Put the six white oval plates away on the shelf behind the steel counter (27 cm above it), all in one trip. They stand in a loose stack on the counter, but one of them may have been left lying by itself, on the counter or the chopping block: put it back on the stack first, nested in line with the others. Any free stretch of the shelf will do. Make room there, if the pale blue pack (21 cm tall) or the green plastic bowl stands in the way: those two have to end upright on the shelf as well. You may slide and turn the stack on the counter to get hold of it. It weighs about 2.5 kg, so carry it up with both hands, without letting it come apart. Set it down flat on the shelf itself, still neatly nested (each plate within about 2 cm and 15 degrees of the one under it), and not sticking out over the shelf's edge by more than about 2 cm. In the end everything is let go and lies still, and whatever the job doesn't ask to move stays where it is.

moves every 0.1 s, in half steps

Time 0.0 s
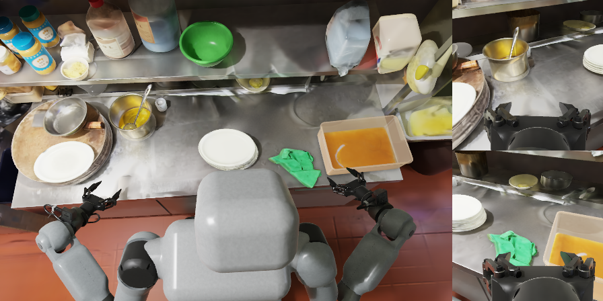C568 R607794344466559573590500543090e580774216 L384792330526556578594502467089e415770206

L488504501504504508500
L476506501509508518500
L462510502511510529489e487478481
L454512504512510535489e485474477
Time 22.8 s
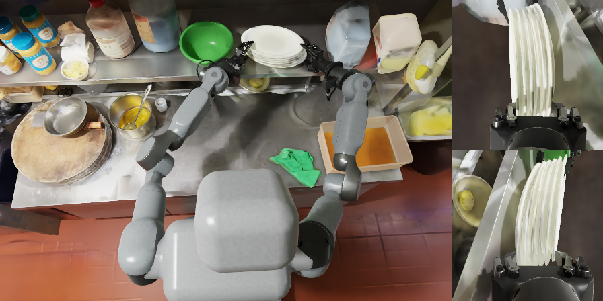C568 R573754468450534580483406529068e595757317 L524757471553530579485596474060e438741335

R492542500 L494554500494498504490e496492504
R492538498 L494548498492500506490
R490532497494498500514 L494540498492500506514
R490526499494498498506 L496534498492500506506
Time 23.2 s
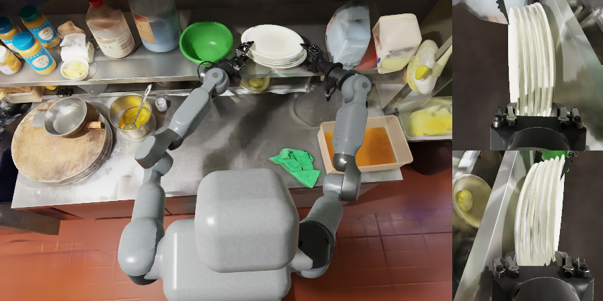C568 R573755468450533580484406529072e595757318 L524758471553529579485596475065e437740336

R488520499494498498512 L496528500492500506516
R498504502496500498506 L492518506494498506509
R502498504496500498511 L484516509494496506514e493478510
R502498504498500498507 L482518509494496506508e491476510
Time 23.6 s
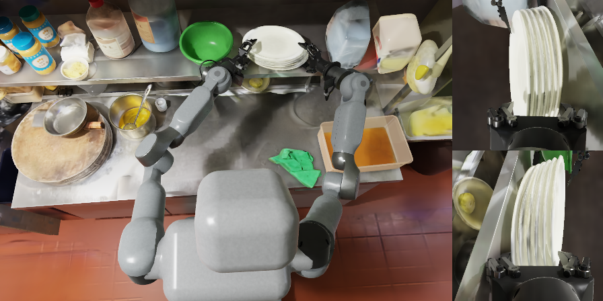C568 R572755468450535579483406531084e594756319 L527756471554530578485595473084e438737337

L478522509496498508500
L474528509496496506500
R500504500 L474530509496496506500
R500504500 L474530509496496506500
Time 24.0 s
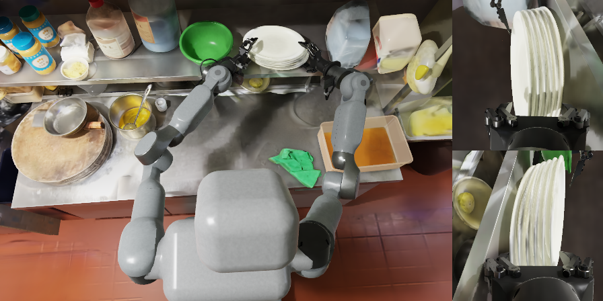C568 R571755469450535579483406531087e594756319 L527756471554530578485595474087e438736338

R502504500 L474530509496496506500
L474530509496496506500
L476526507496496504500
L480522505496496504500
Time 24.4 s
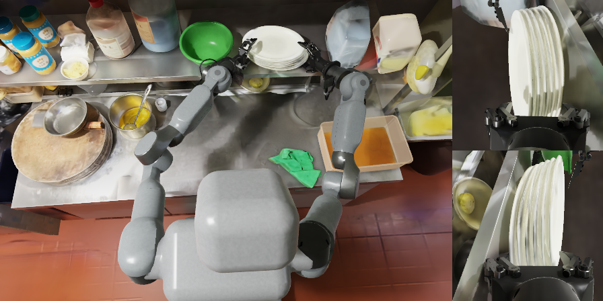C568 R571755469449535579483406531087e594756319 L527757471554531578484595473087e438736338

R504502498 L482520505496496504500
L484516505
L490516501
L496514498
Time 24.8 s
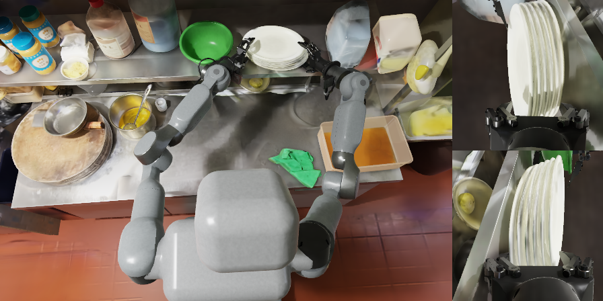C568 R571755469449535579482406531087e594756319 L524757472552532579484595473086e437735338

L500514496
L500510496
L500506498
hold
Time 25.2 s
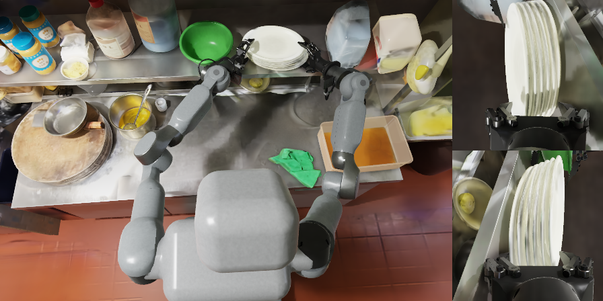C568 R571755468449535579483406531087e594756319 L524758472552533579483594472086e437736337

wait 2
R506500492 L497500490
R513500485 L491500482
R519498473 L483498471
R522502463 L480496463
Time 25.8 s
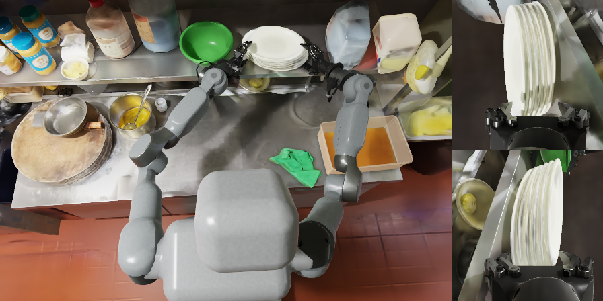C568 R574754465449535579483406530087e596758316 L521758468552533579483594472086e431738336

R530500456 L476492455
R535498450 L475488449
R539492442 L471482440e427506476
R543490436 L467474432e423504472
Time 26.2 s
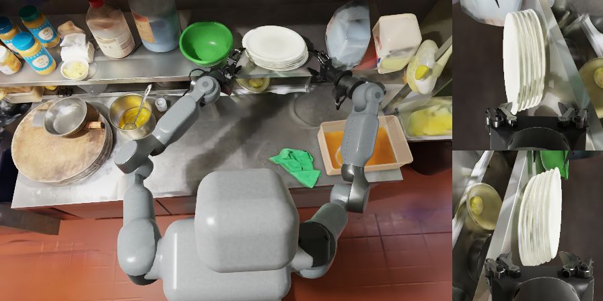C568 R580752454449535579483406530087e602760307 L513757458551534579483594471086e419741332

R543490440e559490437 L469476434
R539492444e561482437 L477476441
R530502457 L484480457
R522502471 L487484471
